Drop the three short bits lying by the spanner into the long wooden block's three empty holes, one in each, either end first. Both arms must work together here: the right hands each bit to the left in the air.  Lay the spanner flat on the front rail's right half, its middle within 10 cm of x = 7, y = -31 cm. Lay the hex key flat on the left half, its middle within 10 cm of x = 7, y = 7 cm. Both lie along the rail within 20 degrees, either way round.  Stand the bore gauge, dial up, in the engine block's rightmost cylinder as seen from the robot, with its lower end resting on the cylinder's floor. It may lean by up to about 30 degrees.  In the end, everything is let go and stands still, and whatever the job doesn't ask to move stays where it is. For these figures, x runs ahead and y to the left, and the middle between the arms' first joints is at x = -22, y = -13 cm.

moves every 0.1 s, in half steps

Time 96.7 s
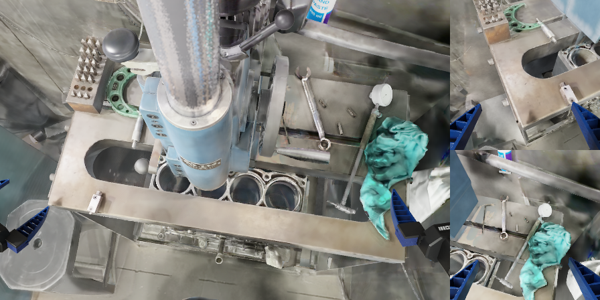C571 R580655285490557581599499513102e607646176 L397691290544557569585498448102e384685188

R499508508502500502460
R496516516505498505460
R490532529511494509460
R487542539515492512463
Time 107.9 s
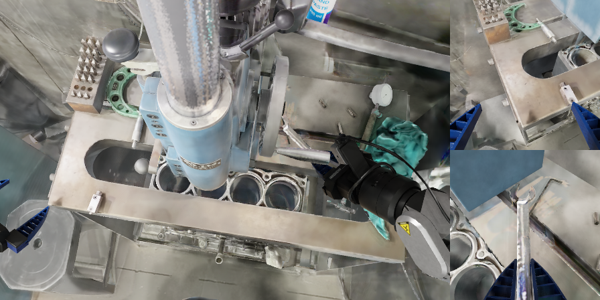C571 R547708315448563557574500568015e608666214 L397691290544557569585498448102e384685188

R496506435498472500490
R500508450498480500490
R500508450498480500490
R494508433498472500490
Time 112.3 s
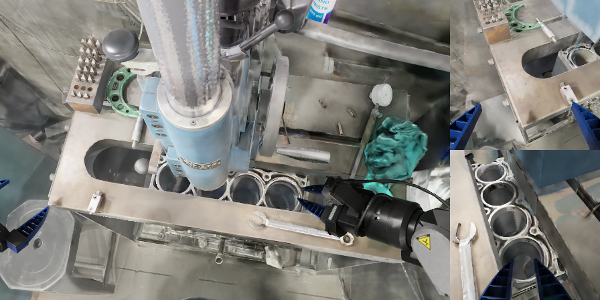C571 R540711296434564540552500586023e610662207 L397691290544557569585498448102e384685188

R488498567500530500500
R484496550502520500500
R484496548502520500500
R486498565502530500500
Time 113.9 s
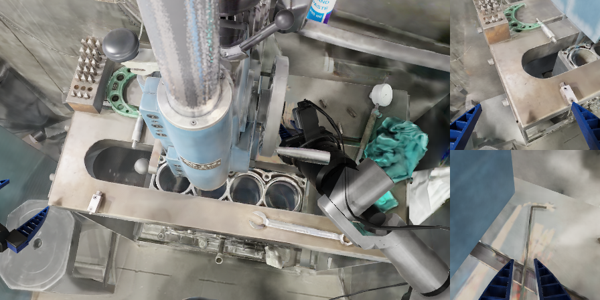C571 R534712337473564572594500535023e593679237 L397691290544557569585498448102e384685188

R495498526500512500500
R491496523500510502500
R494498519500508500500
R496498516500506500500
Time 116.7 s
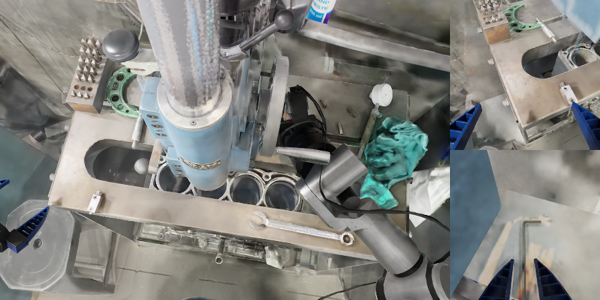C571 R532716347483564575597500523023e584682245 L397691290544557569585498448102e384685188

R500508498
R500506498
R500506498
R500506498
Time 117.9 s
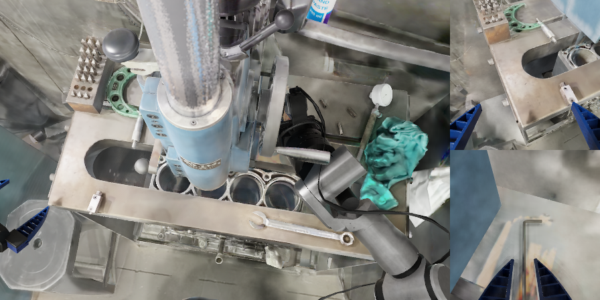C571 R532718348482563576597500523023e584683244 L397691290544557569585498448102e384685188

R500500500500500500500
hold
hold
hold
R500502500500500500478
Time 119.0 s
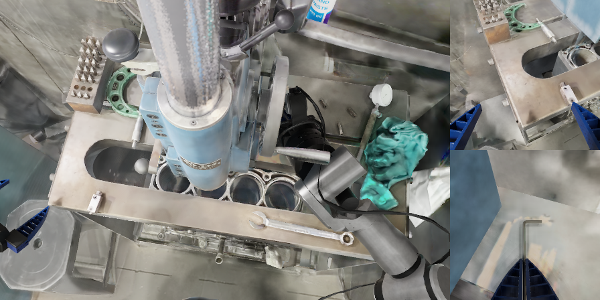C571 R531718348482563576597500523003e584683244 L397691290544557569585498448102e384685188

R500488498
R500464500
R501444504
R501454506
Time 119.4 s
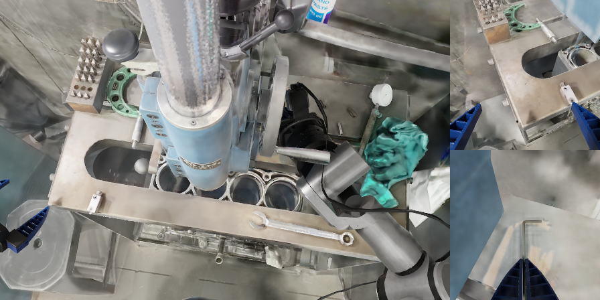C571 R531713347482564575597500523003e584681246 L397691290544557569585498448102e384685188

R501478504
R502494502
R502494502
R502494502
R500494502
R500494502
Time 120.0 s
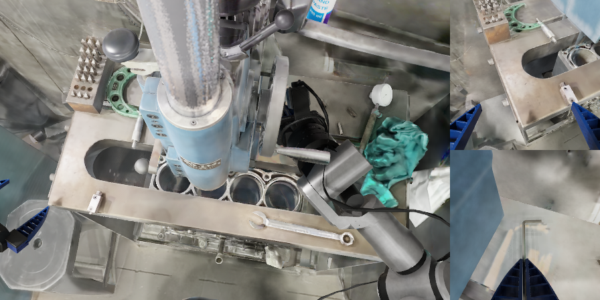C571 R532711348482563576597500523003e584680246 L397691290544557569585498448102e384685188

R500496502
hold
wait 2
R499498490500496500498
R499498480500492498498
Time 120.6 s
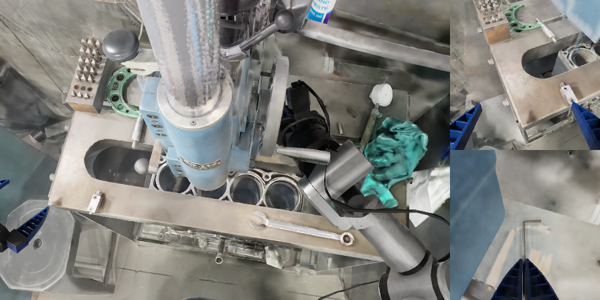C571 R531710347481563576597500525003e586680245 L397691290544557569585498448102e384685188

R499500460500484496498
R497502443501478494498
R500502434503476494498
R497502429503474494498
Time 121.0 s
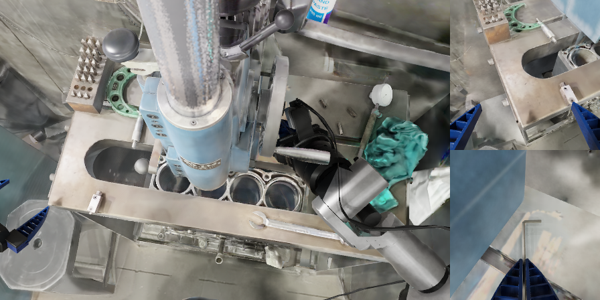C571 R530710335471562573592496540003e593678238 L397691290544557569585498448102e384685188

R500502439501478494498
R498502439501478494498
R494500433503474494498
R496502439501476494498
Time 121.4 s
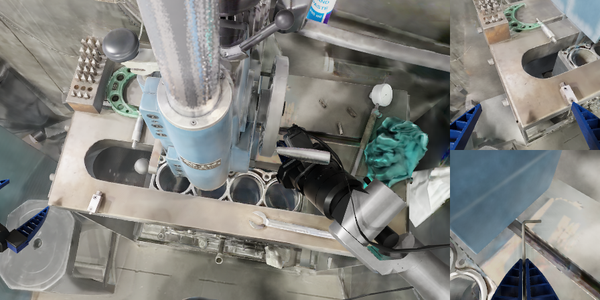C571 R528709322461563567583492556004e601674229 L397691290544557569585498448102e384685188

R494502439501476494498
R486500432503474492498e523482459
R489502440501478494498e517488464
R483502441501476494498
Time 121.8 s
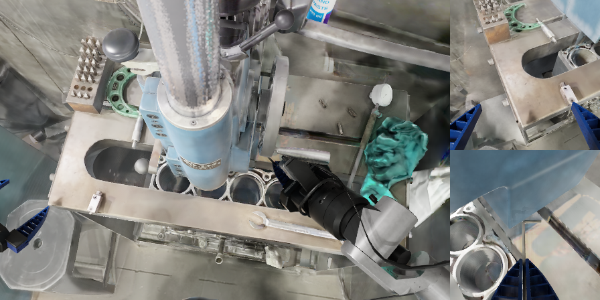C571 R526709310452564560571488570004e605670221 L397691290544557569585498448102e384685188

R480500437503472492498
R481502445503478494498
R476502449502478496498
R465502439503472494498
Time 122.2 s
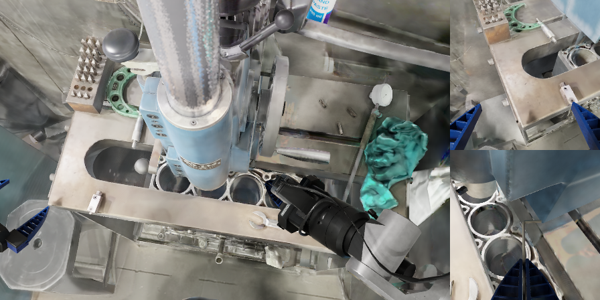C571 R520708298444564552556483581004e608666217 L397691290544557569585498448102e384685188

R470502450503476494498
R464504453505478495498
R452504452507474495498
R453502456504476497498
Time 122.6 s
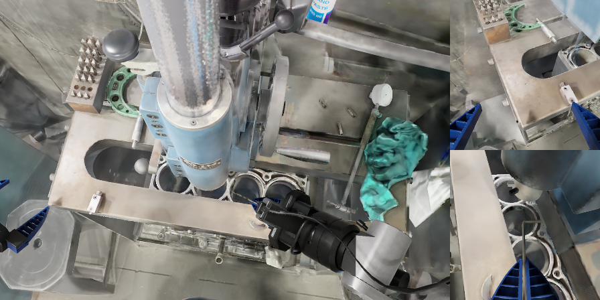C571 R513709289438565545541478589004e608666218 L397691290544557569585498448102e384685188

R448502467506478497498
R435504472511478495498e476546533
R433502473508478497498e471548535
R430500479508480499498
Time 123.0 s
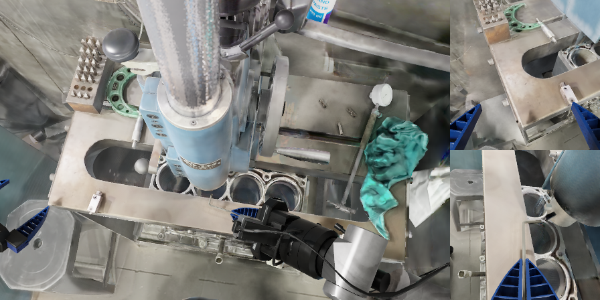C571 R502709284435565540528472592004e604671223 L397691290544557569585498448102e384685188

R429502489512482500498
R421504486512482500498
R423506490512484498498
R422504494514486500498
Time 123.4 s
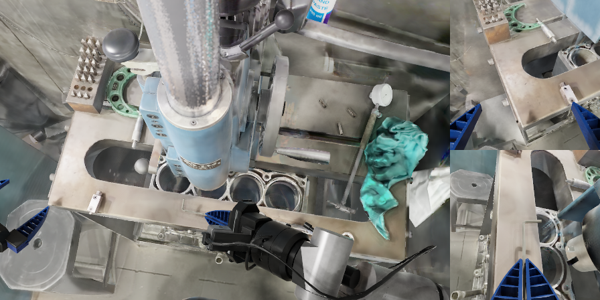C571 R486710283431561539516461591004e594681233 L397691290544557569585498448102e384685188

R422504496514488500498
R450506496506492501498
R450504500508492501498
R438506510512492500498e443538523
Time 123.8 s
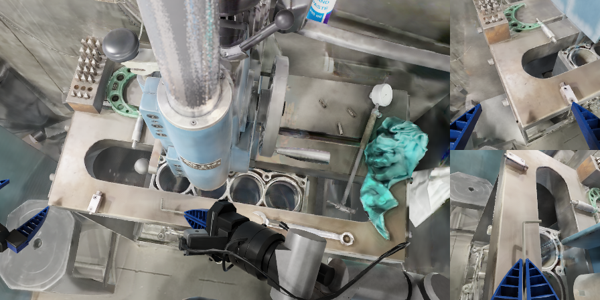C571 R475711284429558540511453588004e585687238 L397691290544557569585498448102e384685188

R425508503512490500498e435540524
R453506502508494501498
R462510501506494501498
R463510507508496499498
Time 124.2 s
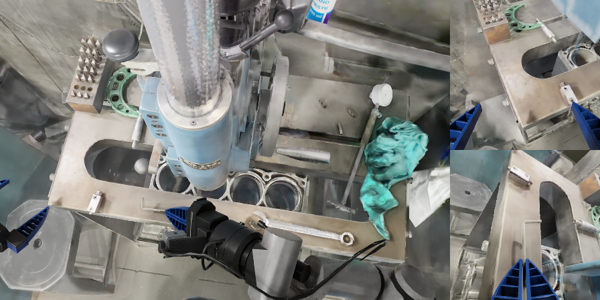C571 R466712285427556540507448585004e577692241 L397691290544557569585498448102e384685188

R461510503506496499498
R467508504504496500498
R479506503
R484508502502498500498
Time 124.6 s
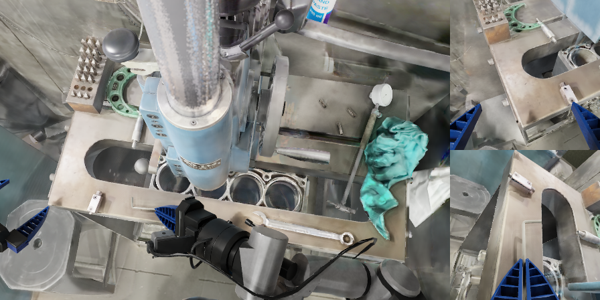C571 R460713286426554541506445583004e572694243 L397691290544557569585498448102e384685188

R484508502504498499498
R486508500
R488506500502498500498
R490506503
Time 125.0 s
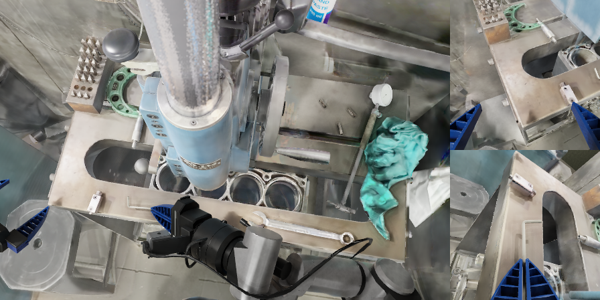C571 R457715287426554541505443582004e570695243 L397691290544557569585498448102e384685188

R490506501
R494508499
R496510498502498500498
R498510498502498500514
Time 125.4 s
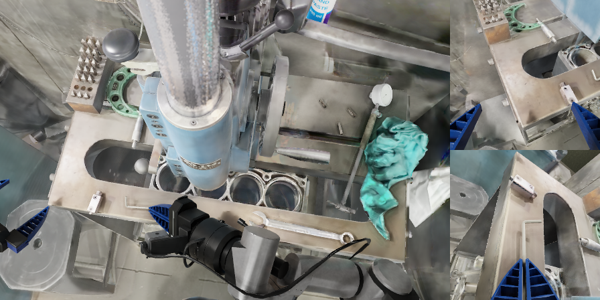C571 R456715287426553541505443582004e569695243 L397691290544557569585498448102e384685188

R500508498500500498510
R500504500498500498506
hold
hold
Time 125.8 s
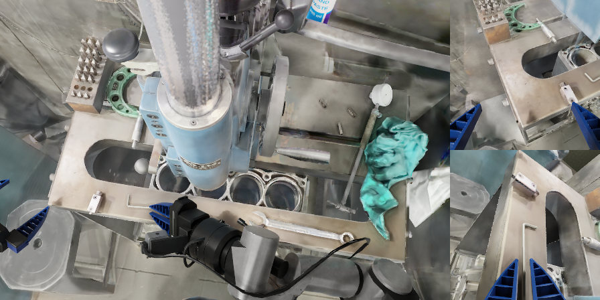C571 R456716287426554541504443582013e569695243 L397691290544557569585498448102e384685188

hold
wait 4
R506494499500502502500
R510488497498504502500
R531484496496510501500
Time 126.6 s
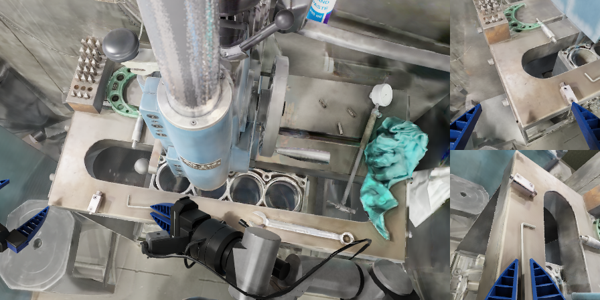C571 R458715287427554542506444583013e570695242 L397691290544557569585498448102e384685188

R545482496492514503500
R561484498489518505500
R570486501487520504500
R558492501490516503500
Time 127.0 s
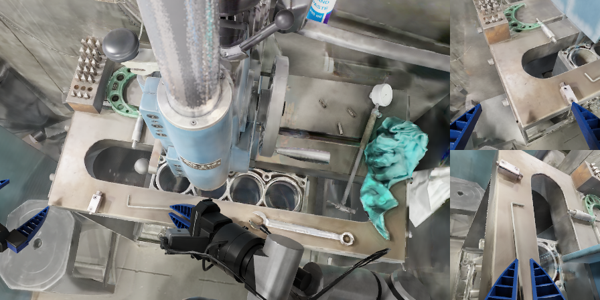C571 R468712286430555546517451585013e576695238 L397691290544557569585498448102e384685188

R560496507489518505500
R569500511487520504500
R573502515488522502500
R570502519488522502500
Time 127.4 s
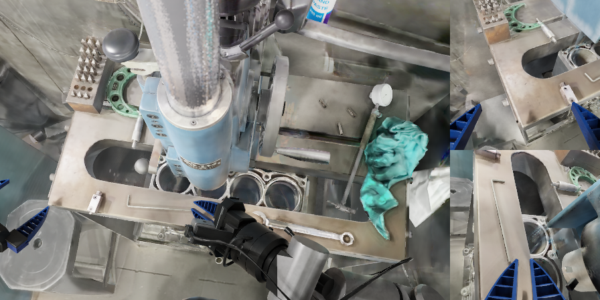C571 R483712288436558550531460586013e584693232 L397691290544557569585498448102e384685188

R572502523487522504500
R571502527487522504500
R571502529488522502500
R571500531490522503500
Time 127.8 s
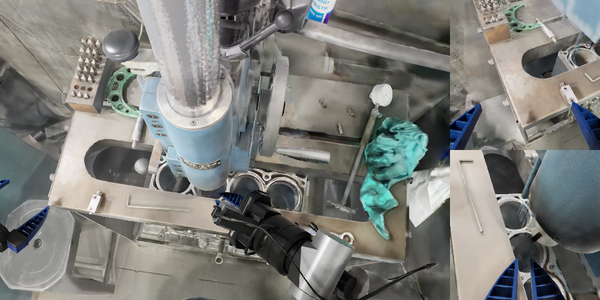C571 R495712293441560554544468584013e590690227 L397691290544557569585498448102e384685188

R571500531490524503500
R570502533488524500500
R568502535488524500500
R568500537490524501500
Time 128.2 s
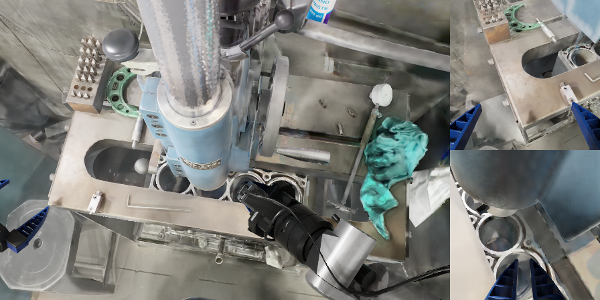C571 R510712300450565558559477577013e595685225 L397691290544557569585498448102e384685188

R566500534490522501500
R568500535490524501500
R566500534490524501500e520468500
R566500534490522501500e522464505
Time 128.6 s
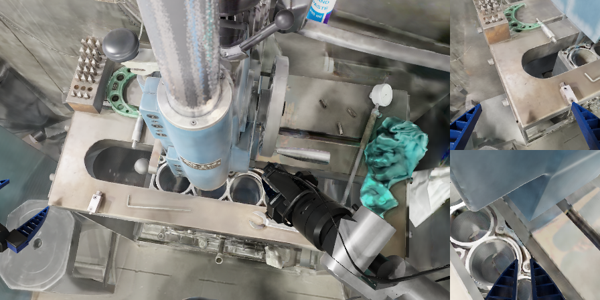C571 R523713306459569559572484568013e598681225 L397691290544557569585498448102e384685188

R568498539490522501500
R566496538490524501500
R566496536490524501500
R566496536490524501500
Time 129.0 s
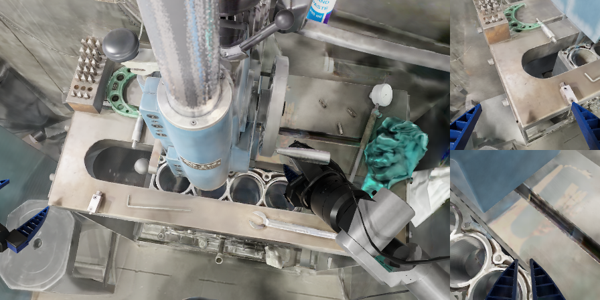C571 R536713313468574559582490556013e600677226 L397691290544557569585498448102e384685188

R564498536490522501500e512464514
R562496536490522501500e514458514
R568498539490524499500
R564498536490522501500
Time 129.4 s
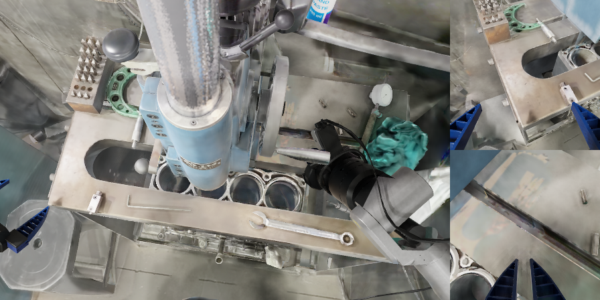C571 R548713320477578558590495543013e602671230 L397691290544557569585498448102e384685188

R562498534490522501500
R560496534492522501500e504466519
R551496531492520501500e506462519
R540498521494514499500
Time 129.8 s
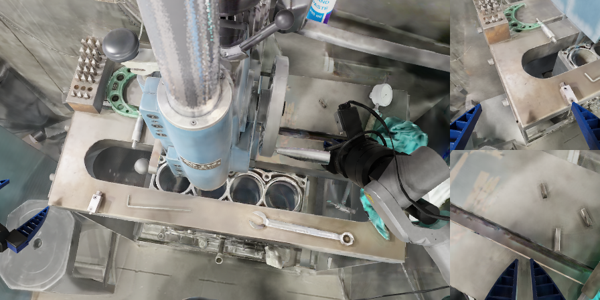C571 R559713326484582555596498530013e602666233 L397691290544557569585498448102e384685188

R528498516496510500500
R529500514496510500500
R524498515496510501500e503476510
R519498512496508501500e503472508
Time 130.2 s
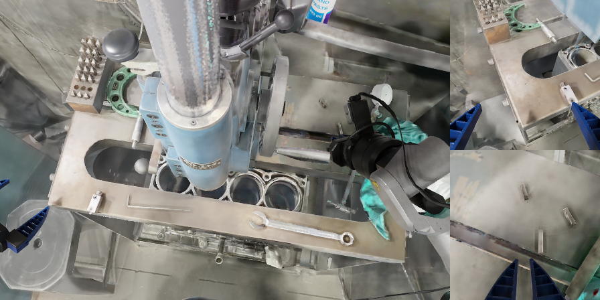C571 R564713329487584553597500523013e602663235 L397691290544557569585498448102e384685188

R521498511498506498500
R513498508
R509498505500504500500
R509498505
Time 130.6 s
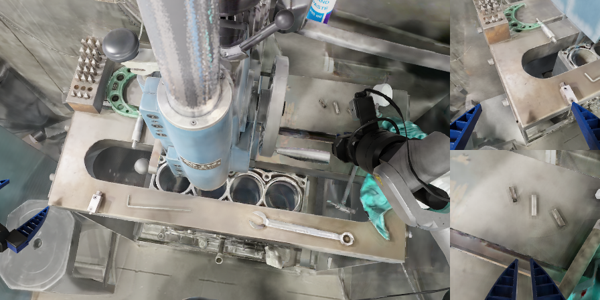C571 R567713330489584553598500520013e602661236 L397691290544557569585498448102e384685188

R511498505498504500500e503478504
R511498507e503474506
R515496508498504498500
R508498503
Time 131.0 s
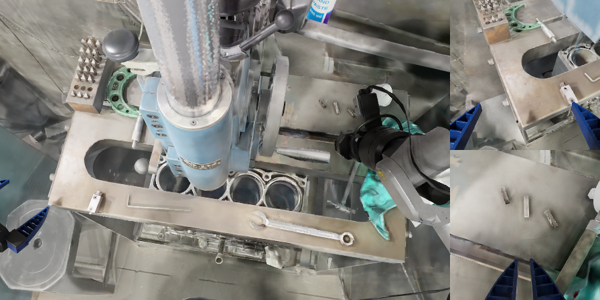C571 R568713331490585552598500518013e602658237 L397691290544557569585498448102e384685188

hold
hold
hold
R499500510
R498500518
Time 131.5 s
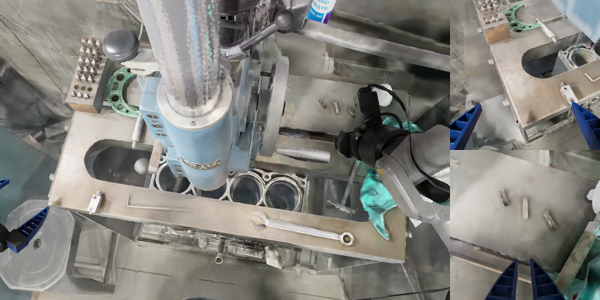C571 R568713333491585552598500517013e601658238 L397691290544557569585498448102e384685188

R496500530
R498500536
R497500528
R499498522
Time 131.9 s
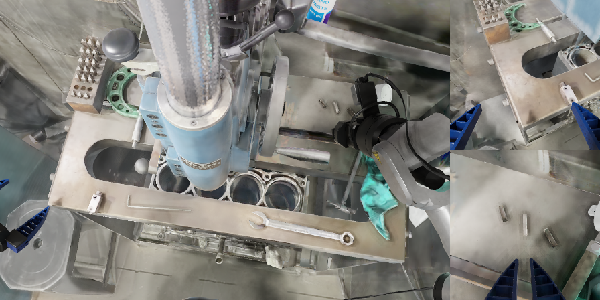C571 R568713338491585552598500517013e598659242 L397691290544557569585498448102e384685188

R500500520e492486515
R500500520e492484513
R502498516
R500498514
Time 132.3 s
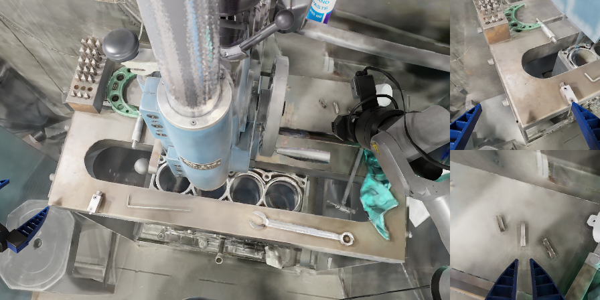C571 R568713341491585552598500517013e596657245 L397691290544557569585498448102e384685188

R497500512
R499498512
R499498512
R499500512
